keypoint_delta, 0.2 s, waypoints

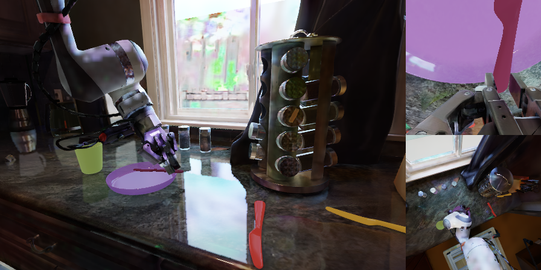R -89 213 540, 49 85 -18, 44 -6 90, 19. Camera 252, -1 23 97, 100 3 0

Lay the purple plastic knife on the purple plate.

R500498497494501489506499512
